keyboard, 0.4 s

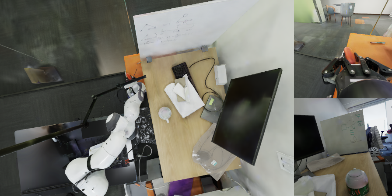R -202 1280 281, -37 47 80, 91 0 42, 41. Camera 1142, -1 100 4, 100 1 0

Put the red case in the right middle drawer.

> d3 r15 s12 x40
